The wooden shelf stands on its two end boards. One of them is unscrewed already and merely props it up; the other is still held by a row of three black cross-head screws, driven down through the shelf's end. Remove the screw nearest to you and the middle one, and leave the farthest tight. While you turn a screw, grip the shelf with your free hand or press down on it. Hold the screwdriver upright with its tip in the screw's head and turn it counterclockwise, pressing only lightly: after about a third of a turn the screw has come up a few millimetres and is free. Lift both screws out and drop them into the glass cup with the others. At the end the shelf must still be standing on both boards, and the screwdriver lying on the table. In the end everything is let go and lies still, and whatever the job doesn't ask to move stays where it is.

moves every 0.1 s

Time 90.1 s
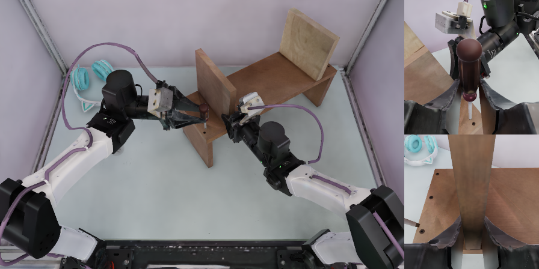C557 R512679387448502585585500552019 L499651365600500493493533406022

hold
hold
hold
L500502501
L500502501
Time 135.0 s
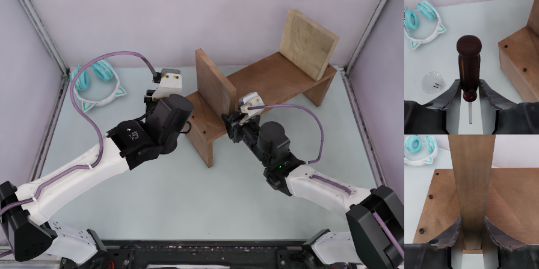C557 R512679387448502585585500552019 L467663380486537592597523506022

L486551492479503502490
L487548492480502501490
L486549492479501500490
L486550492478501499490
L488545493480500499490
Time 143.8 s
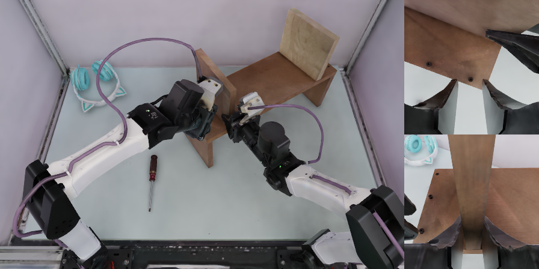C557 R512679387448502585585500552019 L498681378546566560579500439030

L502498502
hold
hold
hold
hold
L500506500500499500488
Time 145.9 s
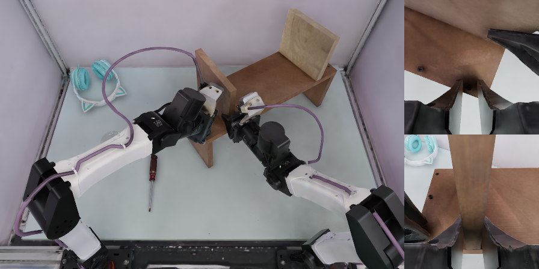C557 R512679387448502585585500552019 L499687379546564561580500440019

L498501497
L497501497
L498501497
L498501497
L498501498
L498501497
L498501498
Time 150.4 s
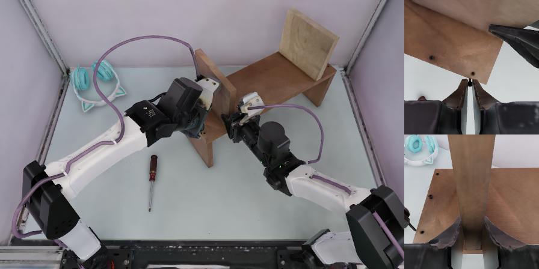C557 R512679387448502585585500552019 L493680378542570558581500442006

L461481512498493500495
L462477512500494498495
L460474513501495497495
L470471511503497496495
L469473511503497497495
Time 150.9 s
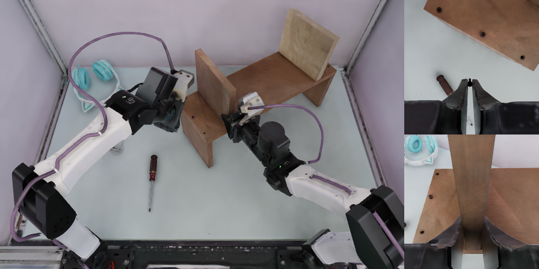C557 R512679387448502585585500552019 L476682382532577555588499452006

L469476510503497498495
L463478512502496498495
L470476512504497498495
L468476512504497498495
L469477512504498498495
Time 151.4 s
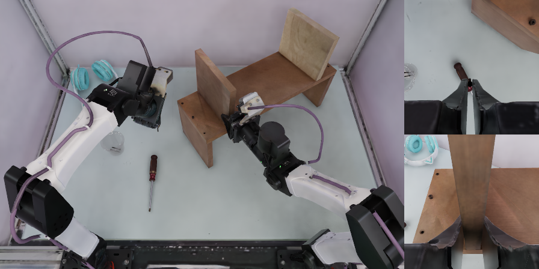C557 R512679387448502585585500552019 L463684384525582552591498459006

L463478513503497498495
L470477513504497498495
L470480514505497499495
L471483514505498499495
L466488516504498499495
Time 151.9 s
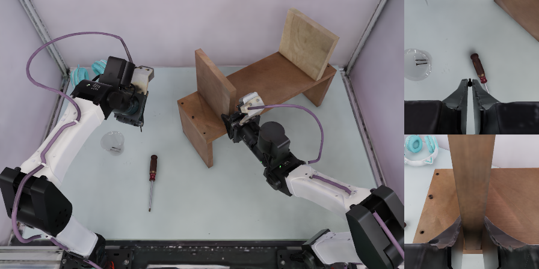C557 R512679387448502585585500552019 L449685386520585549594497466006

L471488515504498499495
L472496515503498500495
L474504514502499501495
L470512516501498501495
L475513515
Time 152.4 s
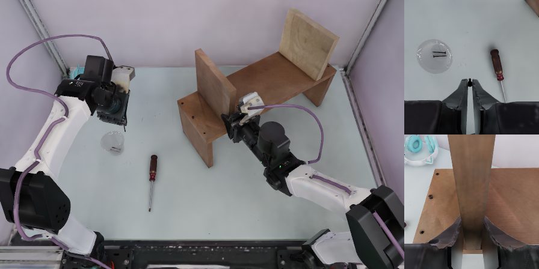C557 R512679387448502585585500552019 L436689387516587547596498473006

L475517517502499501495
L478519519503499501495
L477521521504499500495
L480517522504499500495
L481514522505499500495
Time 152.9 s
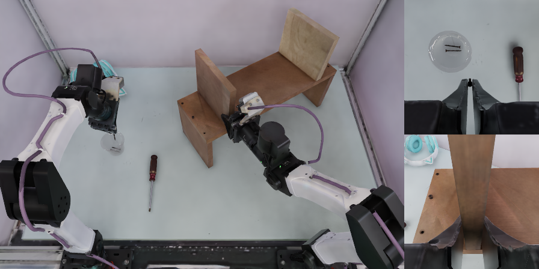C557 R512679387448502585585500552019 L426700388511590542598498478006

L485509522506500500495
L486508521506501500495
L488506520506501500495
L490504519506501500495
L491502518506501501495
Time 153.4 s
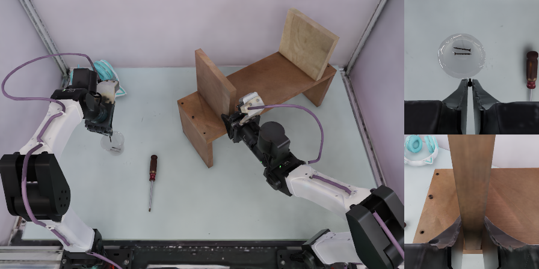C557 R512679387448502585585500552019 L422705389510591541598498480006

L493501518506501500495
L493501517506501500495
L492502517506500500495
L492502516505500500495
L494499517506501500495
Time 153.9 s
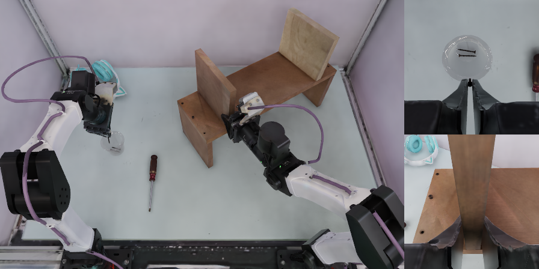C557 R512679387448502585585500552019 L420708390509591541598498481006

L496497516506501500495
L497495515506502500495
L498494515506502500495
L498494515506502500495
L498494515506501500495
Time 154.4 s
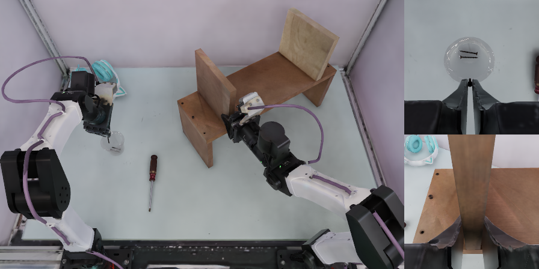C557 R512679387448502585585500552019 L419709391509591541598499480006

L498494514506501500495
L499494511504501500495
L500494508503501500495
L500495505
L500494504
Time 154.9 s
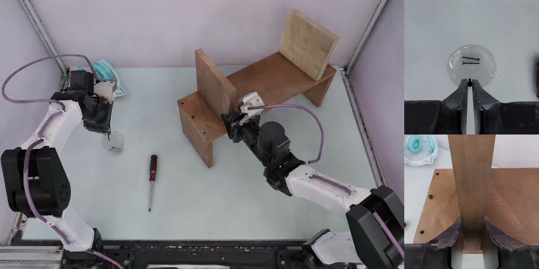C557 R512679387448502585585500552019 L419709393510589544598499479006

L500494504
L500495502
L500498500
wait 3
L500509498
L500516498
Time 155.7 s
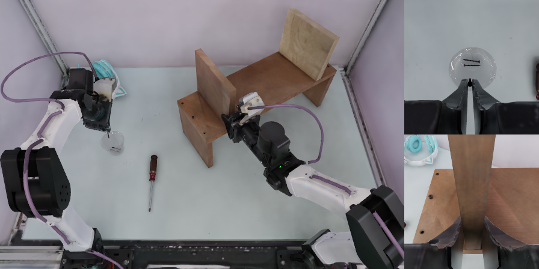C557 R512679387448502585585500552019 L419707395510588546598500479006

L500522498
L500522496
L500523495
L500521496
L500522495
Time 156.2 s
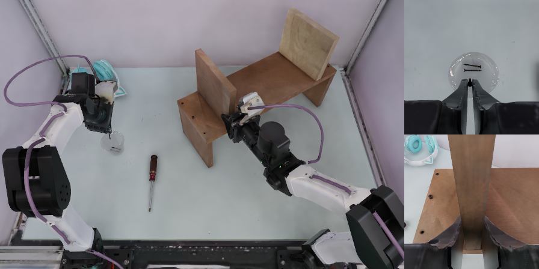C557 R512679387448502585585500552019 L419711395510588547598500479006

L500523494
L500522495
L500522494
L500521494
L500518494
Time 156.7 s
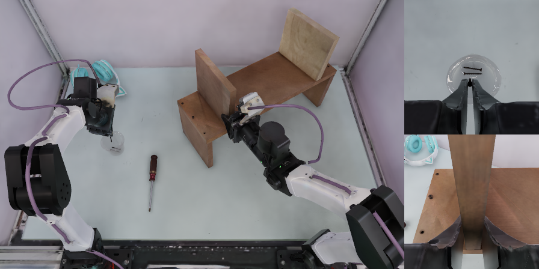C557 R512679387448502585585500552019 L419715395510588547598500479006

L500515494
L500513494
L500513493
L500513492497499500495
L500511492497499500495
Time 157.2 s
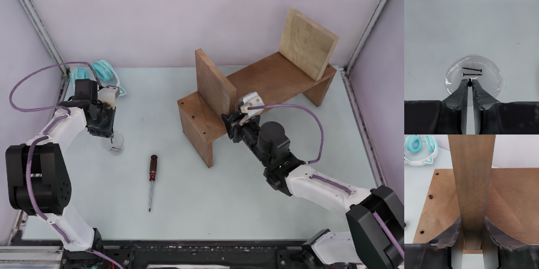C557 R512679387448502585585500552019 L419717394510588546598500479006

L500507495
L500502499
hold
hold
hold
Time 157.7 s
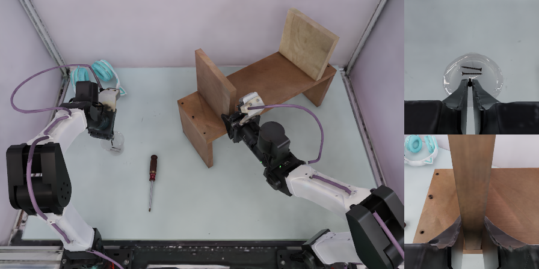C557 R512679387448502585585500552019 L419718394510589545598500479006

L499500500500500500515
L499500500500500500515
L500500499500500500513
hold
hold
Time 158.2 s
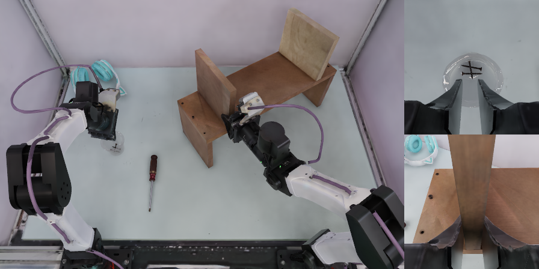C557 R512679387448502585585500552019 L419719394510589545598500479019

hold
hold
L500475501
L500451501
L511431499502502499500
L522418498506505498500
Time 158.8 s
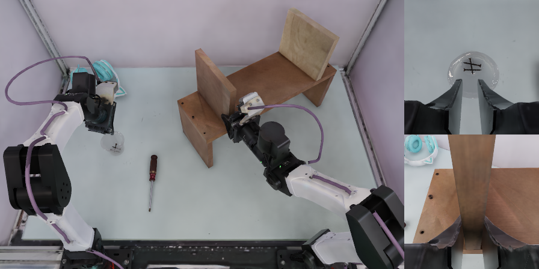C557 R512679387448502585585500552019 L419709396510588546598500479019

L534433488506507497500
L545449481506510496500
L550462481506511495500
L538472486505508496500
L538475487506508495506
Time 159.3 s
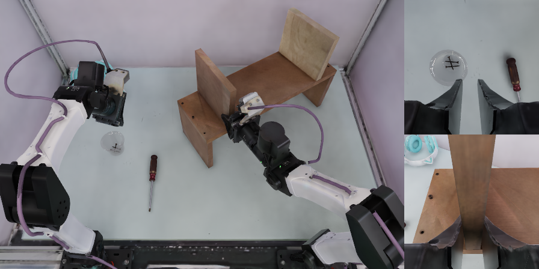C557 R512679387448502585585500552019 L432694392517584551595500468020

L540477487507508495506
L547476486508510494500
L540478488508508495500
L540477491509508494500
L541477492510508494500
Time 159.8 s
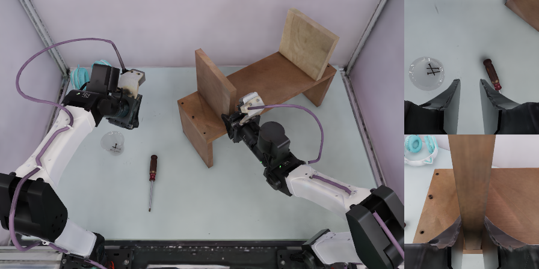C557 R512679387448502585585500552019 L444690388525581554591499460025

L547476491511510494500
L539477493510508494500
L538476495510507494500
L539477497510507494500
L547476495511508494500
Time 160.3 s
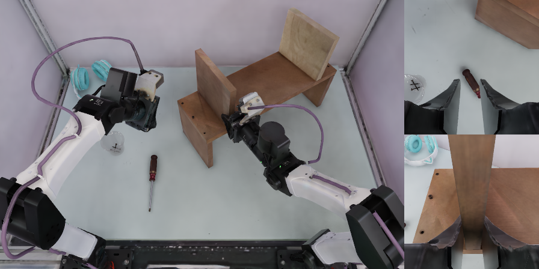C557 R512679387448502585585500552019 L460685385536574556585498448025

L539478496510507495500
L538479502510505496505
L538480508509503496505
L543481511509503496500
L539482513508502496500
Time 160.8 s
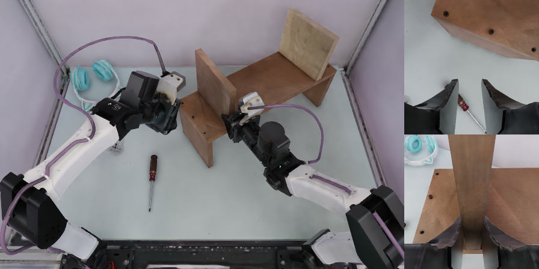C557 R512679387448502585585500552019 L475683384544570556580498440029

L534483518507500496500
L527483519507499497500
L526482520507499497500
L524483518506499497500
L522484515505499497500
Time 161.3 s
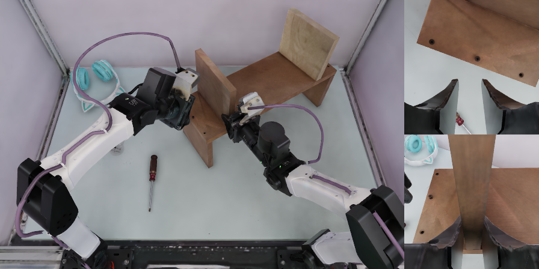C557 R512679387448502585585500552019 L483684388545569557579499439029

L519483513505499497500
L518483511505499497500
L516484510505499497500
L516484510505499497500
L516484510505499497500
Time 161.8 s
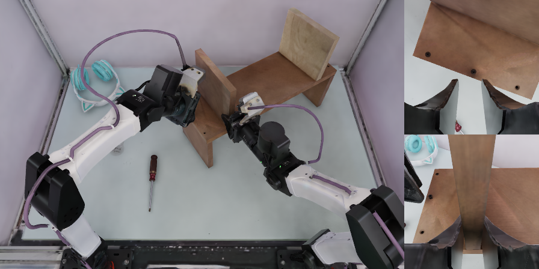C557 R512679387448502585585500552019 L486684390544569557580499440029

L515484509505499497500
L513483508506499497500
L510483507505499497500
L509483506505499497500
L509483506505500497500
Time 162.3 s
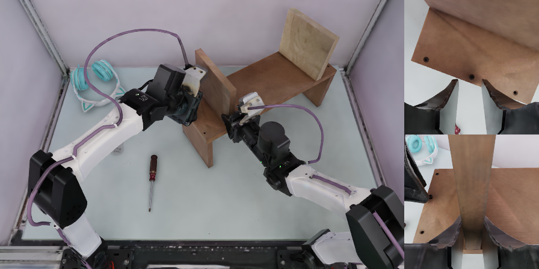C557 R512679387448502585585500552019 L488684391544569558580499440029

L509484505505500497500
L508485505505500498500
L506490503503500499500
L502495502
hold
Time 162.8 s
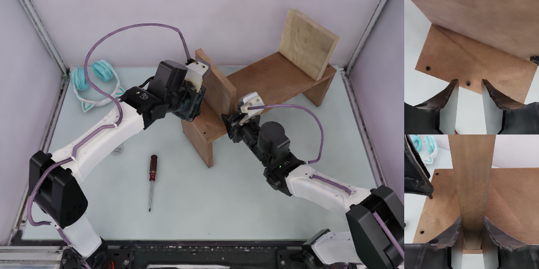C557 R512679387448502585585500552019 L491680393546565561580500440029

L499503500
L499503499
L499503499
L499502499
L499502499
L499502499
L499502499
L499502499
L499502499
L498507498499500500489
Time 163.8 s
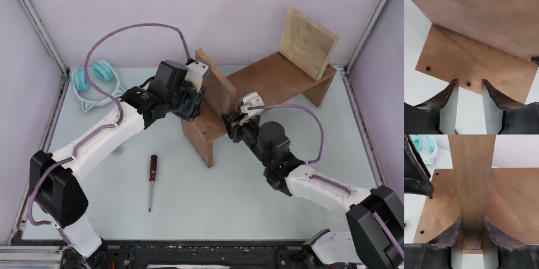C557 R512679387448502585585500552019 L491680393546565561580500440028

L497512498499500500489
L497516498499500500491
L496517498
L497512499
L497508500
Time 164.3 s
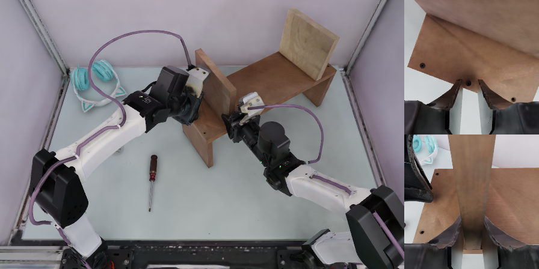C557 R512679387448502585585500552019 L490685392545567559580500440019

L498506500
L498506500
L498503500
L497502499
L496502498
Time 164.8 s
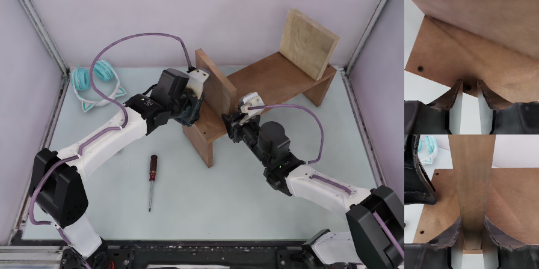C557 R512679387448502585585500552019 L491687393545565560580500440019

L495502497
L495502497
L495502497
L496502496
L497502496
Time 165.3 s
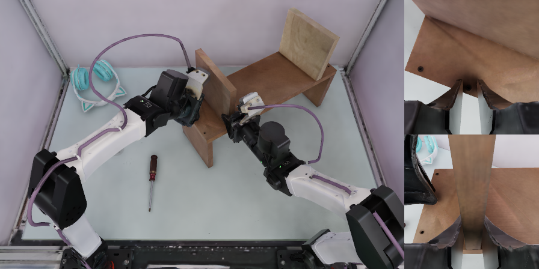C557 R512679387448502585585500552019 L491687393546564561580500440019

L497502496
L497502496
L498502496
L498502497
L498502497
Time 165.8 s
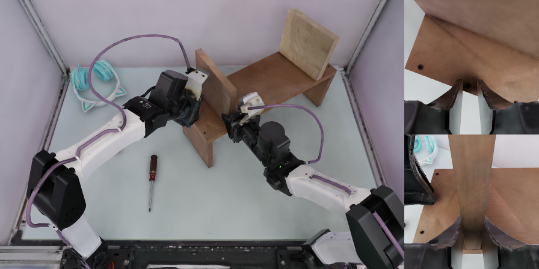C557 R512679387448502585585500552019 L490687392546564561580500440019

L499502498
L499502498
L499502498
L500502499
L500502499
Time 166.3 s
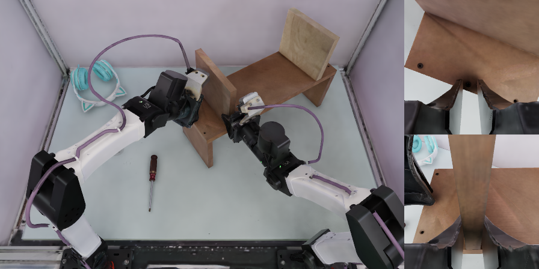C557 R512679387448502585585500552019 L490687392546565561580500440018

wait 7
L499502500
L498501501
L498502500500500500482
L498502500500500501482
L499502501500500501489
L499502501500500501495
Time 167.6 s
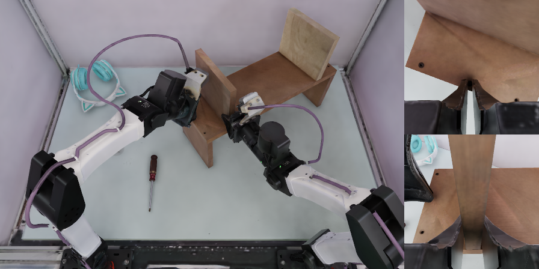C557 R512679387448502585585500552019 L490687392546565560580499440006

L500502501500500501495
L500502500500500501495
L500499500
L499496501
L499493501
L499490501
L500482501
L500474501
L500465502
L500461503
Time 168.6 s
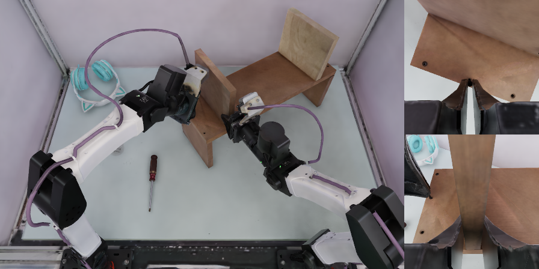C557 R512679387448502585585500552019 L489682391545567559580499440006

L485467504500496500495
L472475505499494500495
L469482507499493500495
L463482509500492499495
L464477508501493498495
